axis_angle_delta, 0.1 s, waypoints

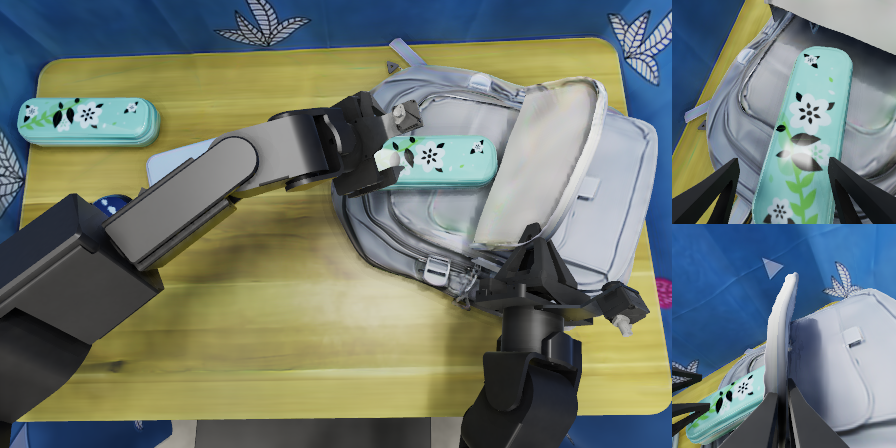R 437 -294 182, 96 -17 -20, -24 -88 -42, 5. L 563 -133 126, 35 -62 -70, -93 -32 -18, 67. Camera 354 -90 644, 19 4 -98, 4 -100 -4

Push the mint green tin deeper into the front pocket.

right position: 0.0 0.1 0.0; rotation: -0.24 -0.87 -0.43 0.2; gripper: 0.0
left position: -1.1 4.3 -0.3; rotation: -0.93 0.12 0.35 7.8; gripper: 4.0
